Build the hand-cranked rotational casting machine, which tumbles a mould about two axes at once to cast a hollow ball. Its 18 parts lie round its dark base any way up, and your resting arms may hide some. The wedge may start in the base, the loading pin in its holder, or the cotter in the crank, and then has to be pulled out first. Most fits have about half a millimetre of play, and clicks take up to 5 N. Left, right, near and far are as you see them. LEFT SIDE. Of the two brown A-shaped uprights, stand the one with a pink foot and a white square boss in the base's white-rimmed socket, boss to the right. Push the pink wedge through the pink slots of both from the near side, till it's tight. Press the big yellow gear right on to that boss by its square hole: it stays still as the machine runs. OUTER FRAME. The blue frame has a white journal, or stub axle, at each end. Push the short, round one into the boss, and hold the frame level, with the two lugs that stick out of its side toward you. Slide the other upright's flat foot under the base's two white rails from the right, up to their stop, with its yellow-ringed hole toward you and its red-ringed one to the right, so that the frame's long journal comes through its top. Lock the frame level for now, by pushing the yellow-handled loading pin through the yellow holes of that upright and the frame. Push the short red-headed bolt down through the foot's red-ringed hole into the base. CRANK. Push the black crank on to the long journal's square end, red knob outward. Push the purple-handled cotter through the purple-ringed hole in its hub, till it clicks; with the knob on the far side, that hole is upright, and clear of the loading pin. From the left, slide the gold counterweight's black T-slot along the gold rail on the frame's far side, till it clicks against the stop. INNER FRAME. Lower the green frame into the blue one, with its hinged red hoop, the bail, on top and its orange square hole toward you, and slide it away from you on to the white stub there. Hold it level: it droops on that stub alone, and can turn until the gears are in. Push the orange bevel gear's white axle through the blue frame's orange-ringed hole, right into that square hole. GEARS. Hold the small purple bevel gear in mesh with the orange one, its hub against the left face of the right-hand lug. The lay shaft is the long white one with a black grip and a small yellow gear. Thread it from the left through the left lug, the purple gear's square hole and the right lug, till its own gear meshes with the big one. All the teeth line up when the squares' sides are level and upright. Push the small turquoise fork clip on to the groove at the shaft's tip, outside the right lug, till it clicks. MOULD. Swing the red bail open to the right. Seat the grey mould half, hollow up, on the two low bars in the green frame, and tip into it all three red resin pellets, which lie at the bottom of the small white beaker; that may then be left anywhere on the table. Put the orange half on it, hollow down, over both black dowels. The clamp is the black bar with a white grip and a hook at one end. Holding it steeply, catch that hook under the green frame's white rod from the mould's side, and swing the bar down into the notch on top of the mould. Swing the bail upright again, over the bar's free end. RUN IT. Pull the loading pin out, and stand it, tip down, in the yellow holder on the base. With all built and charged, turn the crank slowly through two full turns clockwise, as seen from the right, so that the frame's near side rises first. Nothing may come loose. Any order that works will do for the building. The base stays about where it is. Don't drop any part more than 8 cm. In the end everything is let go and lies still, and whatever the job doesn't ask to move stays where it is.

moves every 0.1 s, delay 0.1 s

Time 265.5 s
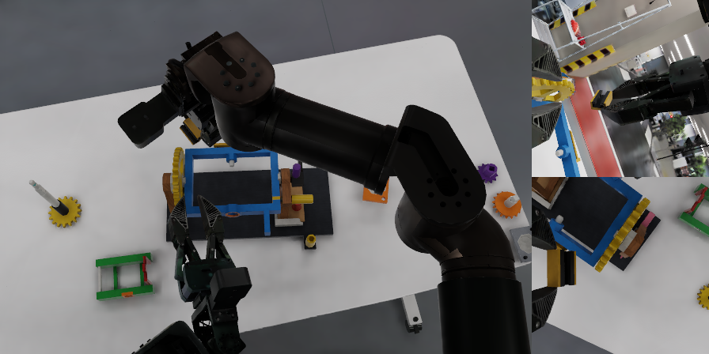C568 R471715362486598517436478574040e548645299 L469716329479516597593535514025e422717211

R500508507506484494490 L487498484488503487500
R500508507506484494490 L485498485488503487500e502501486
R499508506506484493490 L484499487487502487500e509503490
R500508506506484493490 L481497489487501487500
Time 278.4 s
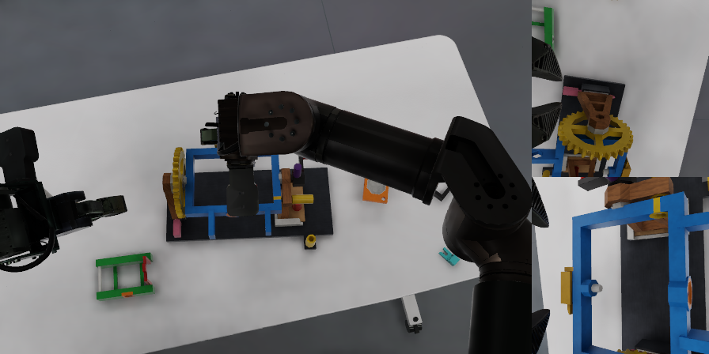C568 R491729364500592539400501497084e564651299 L437720326531588537591462515025e384680235

R497497498
R497500498
R497500498
R497500498
R497500499
R498500499
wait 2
R512496496500502500460
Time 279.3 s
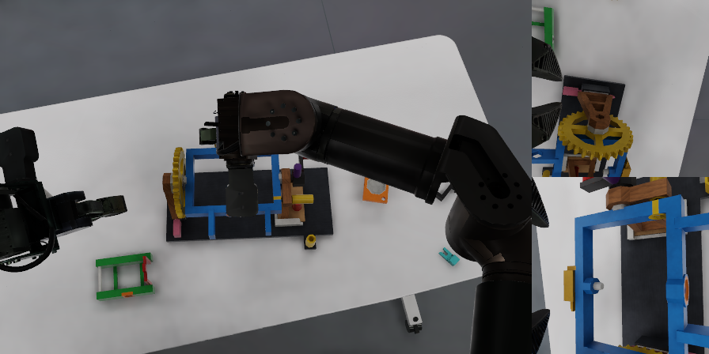C568 R491727363499592539400501497084e565650299 L437720326531588537591462515025e384680235

R526491493500504499460
R536491493501506498460
R536491493501506498475
R535492491501506498489
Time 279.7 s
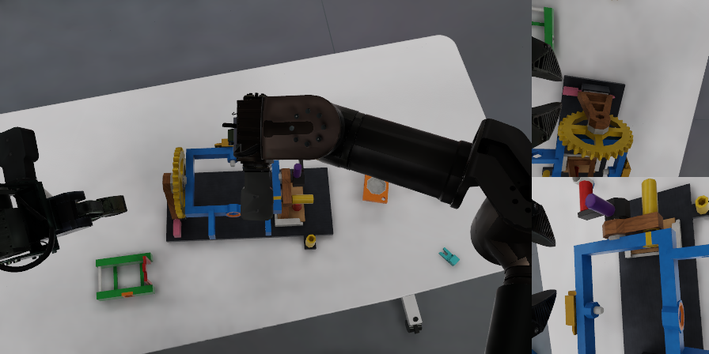C568 R501725361503592540400502503045e573650297 L437720326531588537591462515025e384680235

R524493495501505499500
R524496495501506498500
R532496493501508497500
R537497492501508497500
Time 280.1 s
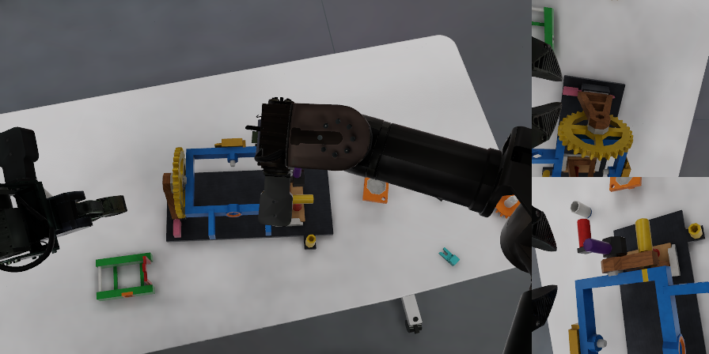C568 R513722358509591540401505512038e582649294 L437720326531588537591462515025e384680235

R526499494501505498500
R526501493501506498500
R533501491502509497500
R538501490502510497500
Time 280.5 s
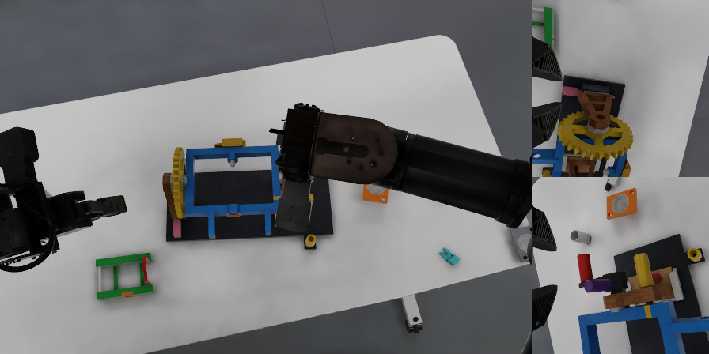C568 R525721356516590541403507523038e589649291 L437720326531588537591462515025e384680235

R525501493501506498500
R526501493501507497500
R533500492502510497500
R538502490502511497500
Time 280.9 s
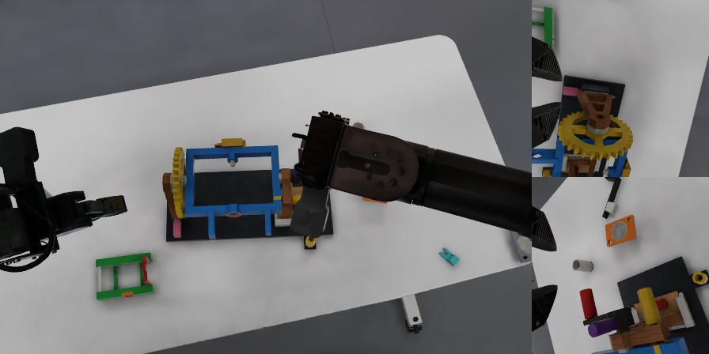C568 R537721353524588541407510534038e596650287 L437720326531588537591462515025e384680235

R526502493502507497500
R525502492502507497500
R532501491503509497500
R538502490503511496500
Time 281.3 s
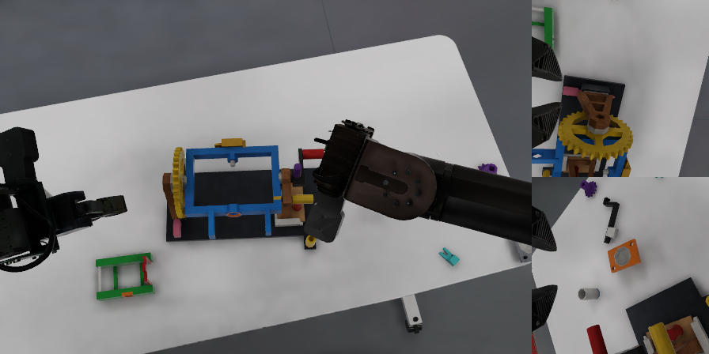C568 R549720351533585541412511546038e601650283 L437720326531588537591462515025e384680235

R526502492502507497500e509494492
R525503492502507497500e509494492
R533501492504509496500
R538502490504511496500
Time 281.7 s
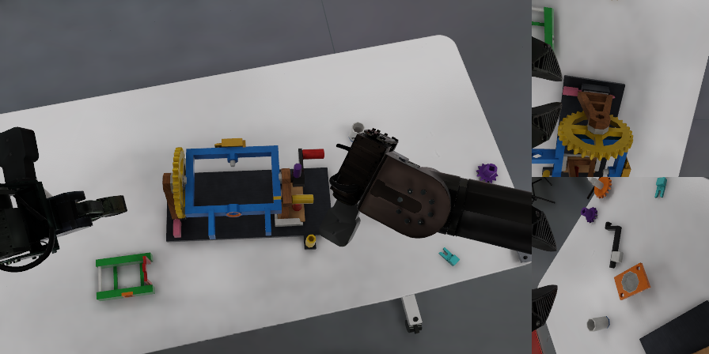C568 R561721348541582540419513557038e606649279 L437720326531588537591462515025e384680235

R526503491502507497500
R525505492503507497500
R532506491504509497500
R537508488504510496500
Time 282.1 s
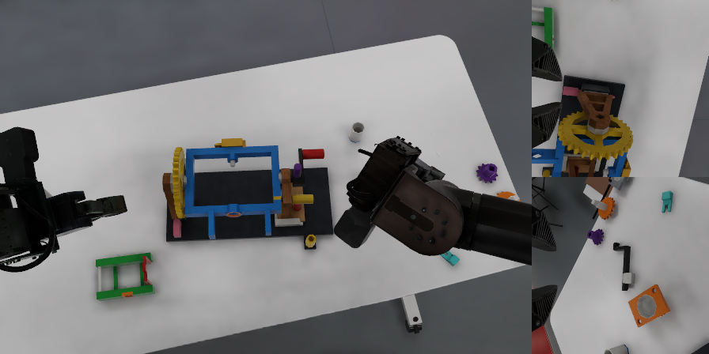C568 R573721346549577540427512568038e610650275 L437720326531588537591462515025e384680235

R526505492503507497500
R525509491503506497500e505497493
R531510491504508497500e506498492
R536511490504509496500
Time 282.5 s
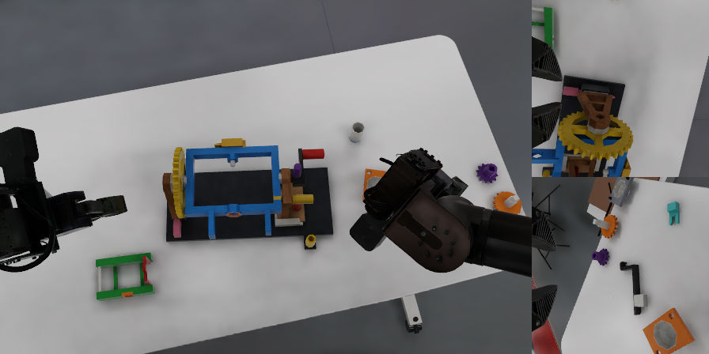C568 R585724343557573538436510576038e613651271 L437720326531588537591462515025e384680235

R525507494503506497500
R524514491503506497500
R528518492505507497500
R533524488504508496500
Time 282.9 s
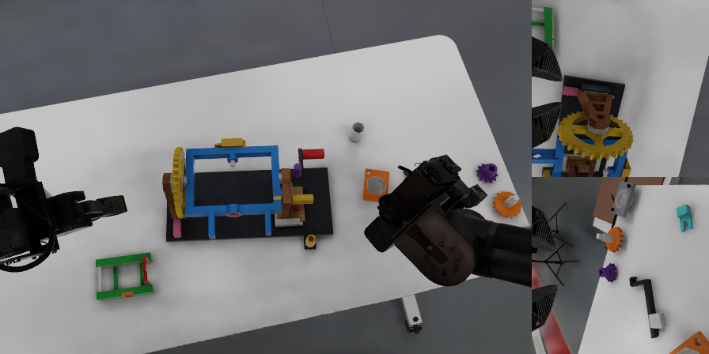C568 R595728341563568537444507582038e615652269 L437720326531588537591462515025e384680235

R523516491502505497500
R518521493502505498500
R518526496504506497500
R520534492503506496500
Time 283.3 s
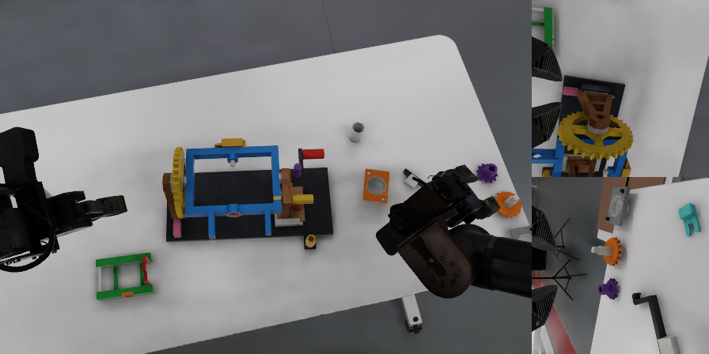C568 R605736339568564535452503587038e615656268 L437720326531588537591462515025e384680235

R514524494502503497500
R514522495501503498500
R515522498502503498500
R515523496502503498500
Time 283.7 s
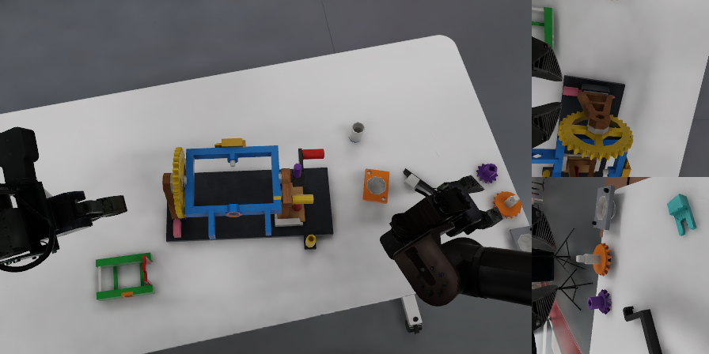C568 R611745338572560534457501590038e612662270 L437720326531588537591462515025e384680235

R513519496502502498500
R510515497501502499500e493505506
R507511497e494502506
R506505502
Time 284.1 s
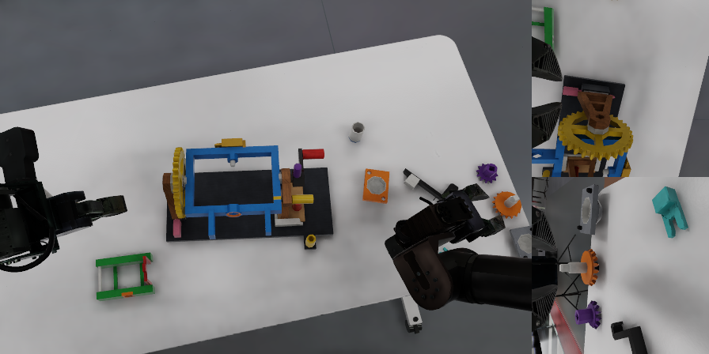C568 R615753337574559533460500591038e610665271 L437720326531588537591462515025e384680235

R507504503
R507504502
R506505501
R506505502
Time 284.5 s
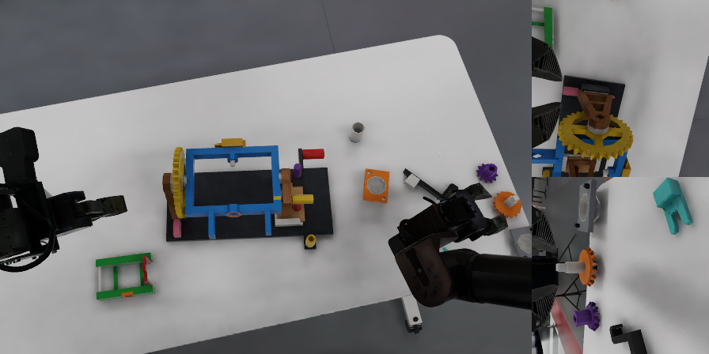C568 R618754338574558533460499591038e609665272 L437720326531588537591462515025e384680235

R506504502
R505503501
R503501500
hold
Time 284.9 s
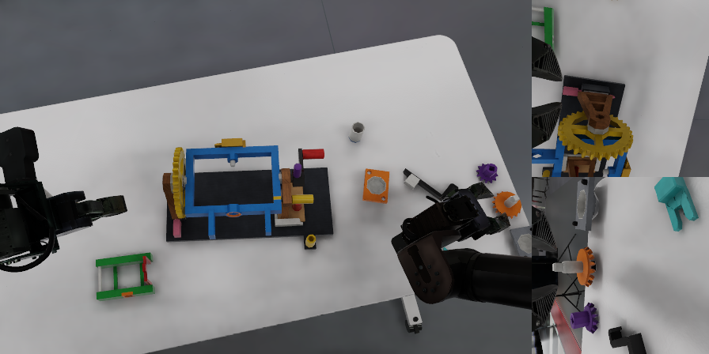C568 R619756339574558533460499591038e609666272 L437720326531588537591462515025e384680235

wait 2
R507504502500502499500
R513508505
R514510506500502499500
R514510505500503499500
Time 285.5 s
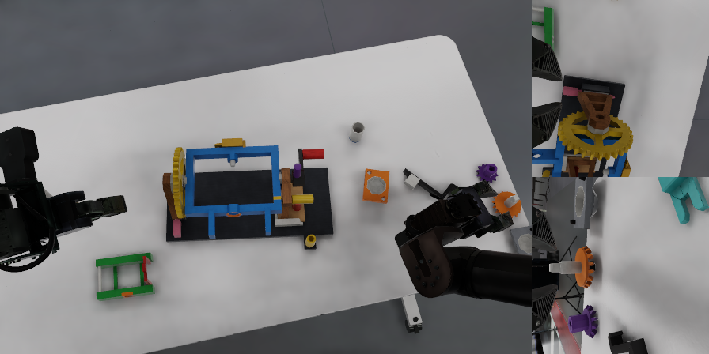C568 R623758340575558532461499592038e608667272 L437720326531588537591462515025e384680235

R508506504
R507505503
R507506503
R506505501
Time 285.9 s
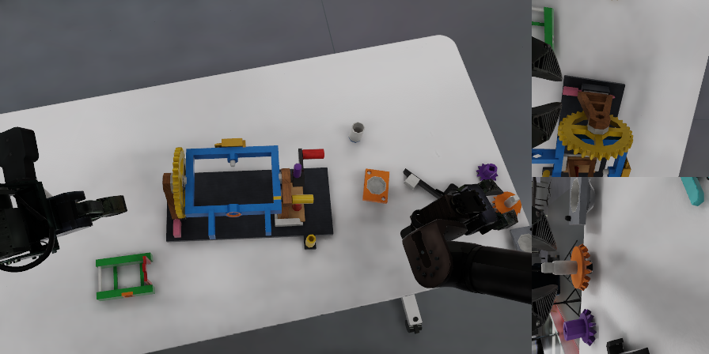C568 R627760342576557530463499593038e607669272 L437720326531588537591462515025e384680235

R504504501
R504505502
R505505502
R504504501
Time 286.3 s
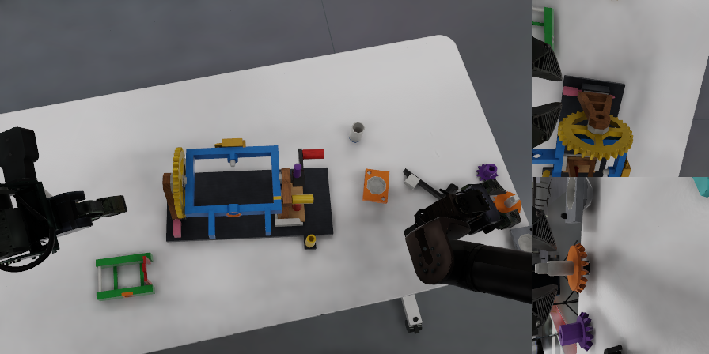C568 R629762343576557530463500593038e607669272 L437720326531588537591462515025e384680235

R504503501
R503503502
R502502501
hold
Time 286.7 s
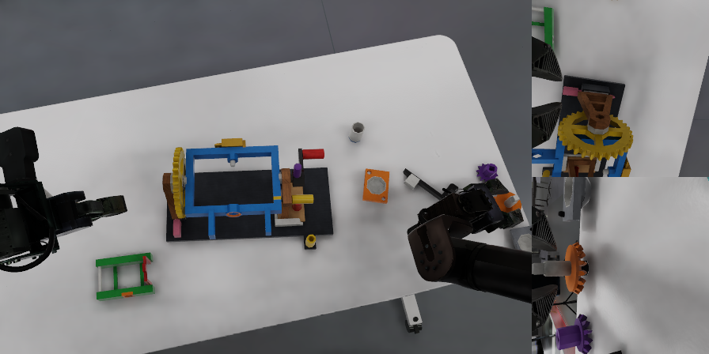C568 R630763343576557530464500593038e607670272 L437720326531588537591462515025e384680235

R499501500499500500469
R499501500499500500469
R499500500500500500477
R500500500500500500491
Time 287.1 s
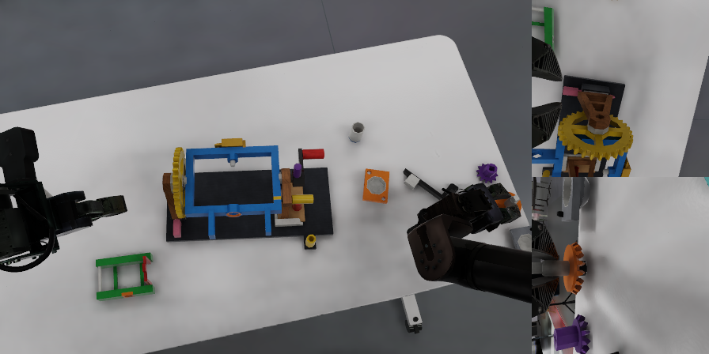C568 R630764343576557530463500593017e607670272 L437720326531588537591462515025e384680235

R500500500500500500491
R500500500500500500491
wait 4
R500485500
R500471500
R487475498503499509490
R472487493504498517490
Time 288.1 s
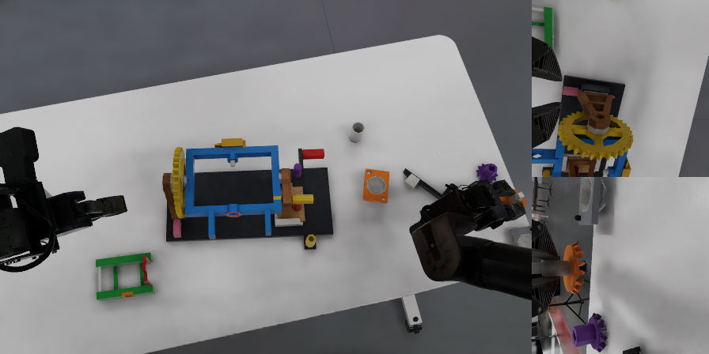C568 R629757343575559530463499593017e610666270 L437720326531588537591462515025e384680235

R467495491504499520490
R469498492504499520490
R472499493504499519490
R474501491503500519490
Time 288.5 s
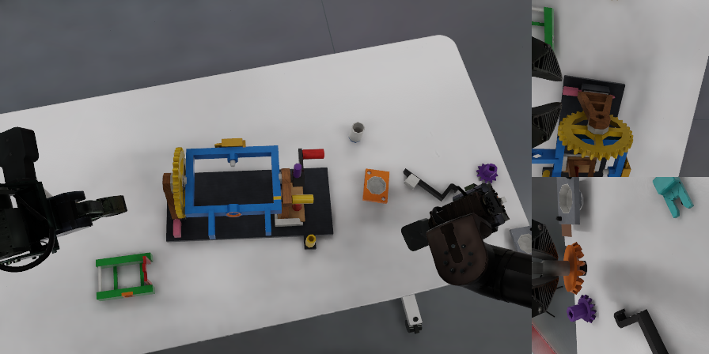C568 R617756339556576535464485592017e618659262 L437720326531588537591462515025e384680235

R475501492502500519490
R477500493502500519490
R478499493502501519490
R479499493501501519490
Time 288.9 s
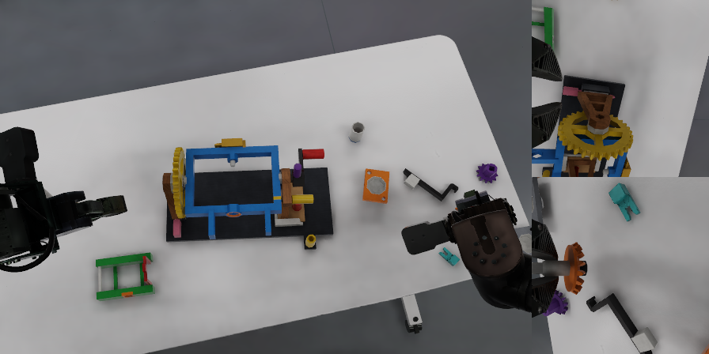C568 R606757335532588536470473592017e623655254 L437720326531588537591462515025e384680235

R480499494501500519490
R481499495501501519490
R482499496500502519490
R483499497499501518490
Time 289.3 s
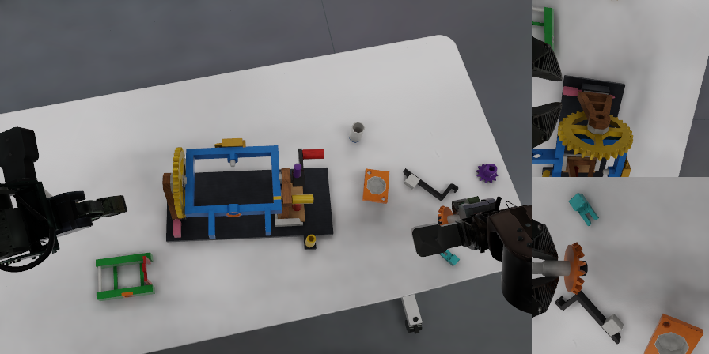C568 R596758332506593535480467592017e626650247 L437720326531588537591462515025e384680235

R484499496499501518490
R483499496499502519490
R484500495498502518490
R485501495497501518490
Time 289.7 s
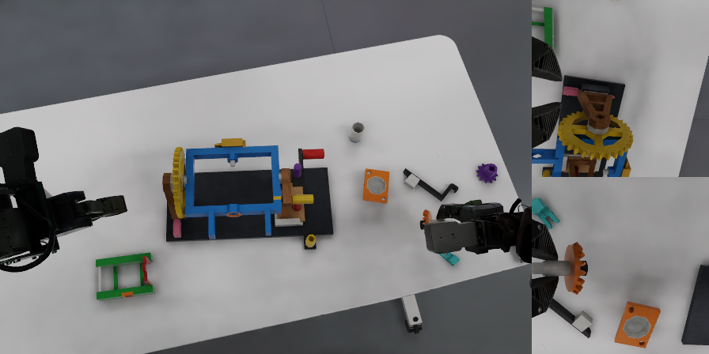C568 R587758329479592532491465593017e628648243 L437720326531588537591462515025e384680235

R484502494496501518490
R485504494496502518490
R482504493496501518490
R482505492495500517490
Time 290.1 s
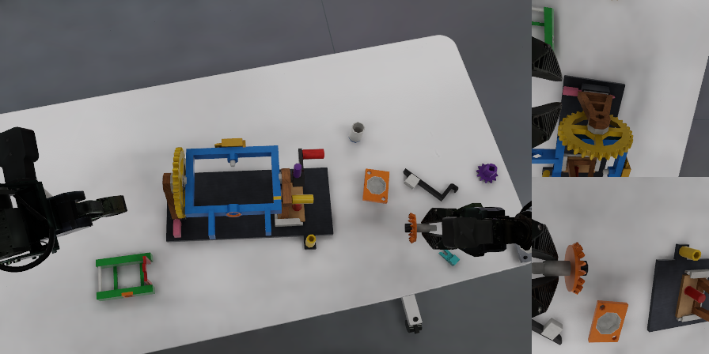C568 R578758327455585527501470595017e627649244 L437720326531588537591462515025e384680235

R481505491494500517490
R480506491493500518490
R479506490493500518490
R478507489493499517490
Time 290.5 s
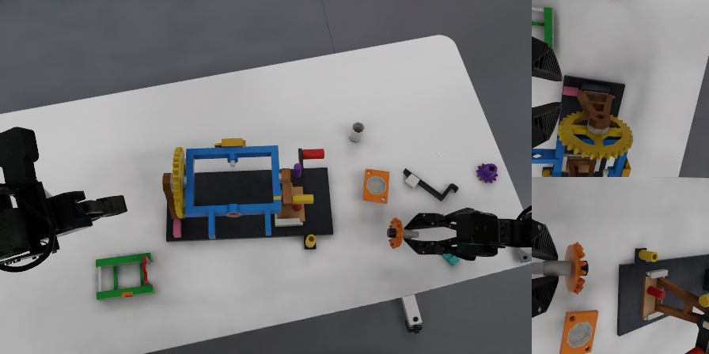C568 R568758324433571520508479598017e625654250 L437720326531588537591462515025e384680235

R475508488492498517490
R474509488492498516490
R485508491495499509490
R488511492496499506490e492519503
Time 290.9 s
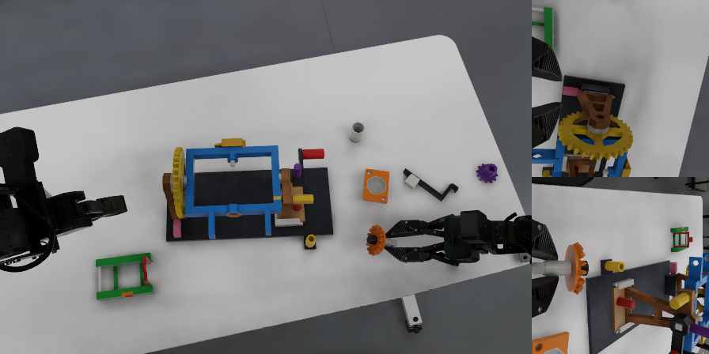C568 R558759320418555512509492599017e620664257 L437720326531588537591462515025e384680235

R487510495496499508490e490523504
R484511494496499508490
R489510494497499506490
R493505497498500503490
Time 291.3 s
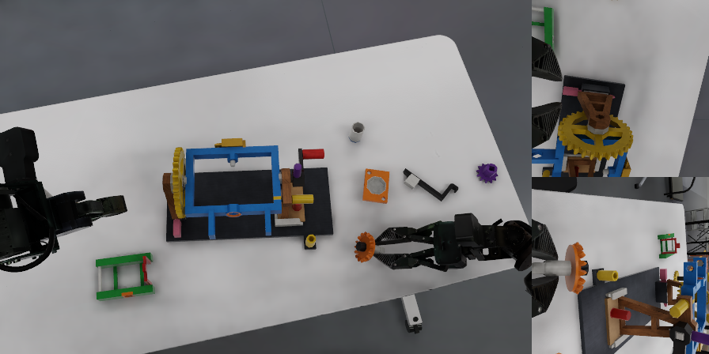C568 R553762317412547508508498600017e616671259 L437720326531588537591462515025e384680235

R498507499
R500508500
R500509499
R500508499
